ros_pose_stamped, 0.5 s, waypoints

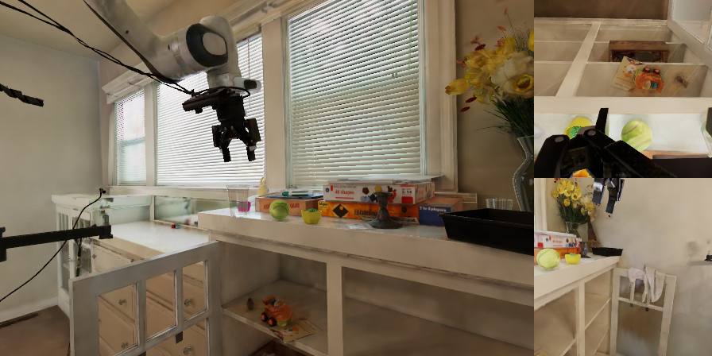R 590 180 180, 22 7 -97, -21 98 2, 87. Camera 192 -432 143, 62 78 -1, 78 -62 -3
pose: {position: {x: 0.5896, y: 0.1800, z: 0.1804}, orientation: {x: -0.104, y: 0.988, z: 0.021, w: 0.114}}
gripper: {position: 0.0873}

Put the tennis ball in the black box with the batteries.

pose: {position: {x: 0.7419, y: 0.2071, z: 0.1085}, orientation: {x: -0.134, y: 0.980, z: 0.022, w: 0.146}}
